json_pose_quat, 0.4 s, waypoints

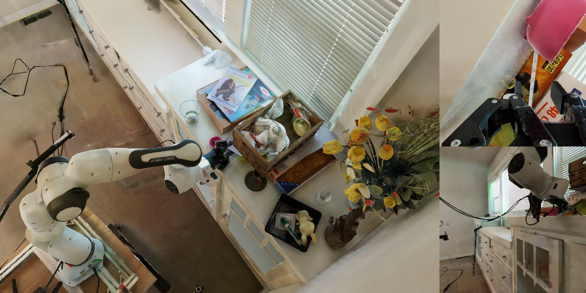R 727 -239 42, 93 -7 -37, 35 49 80, 39. Camera 239 -595 1245, 34 29 -89, 66 -75 0
{"arm": {"position": [0.727, -0.239, 0.042], "rotation": [0.500, 0.434, 0.704, 0.257], "gripper": 0.039}}

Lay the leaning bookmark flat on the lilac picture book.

{"arm": {"position": [0.731, -0.239, 0.043], "rotation": [0.497, 0.433, 0.702, 0.270], "gripper": 0.000}}
